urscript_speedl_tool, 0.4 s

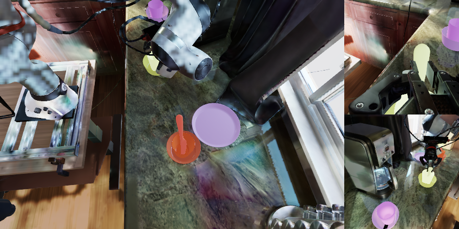R -87 534 612, -52 36 77, 83 1 55, 20. Camera 676, 0 89 45, 100 0 0

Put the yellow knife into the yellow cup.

speedl(in_tool([0.000, 0.000, -0.002, 0.00, 0.01, 0.00]), a=5)
rq_move(124)
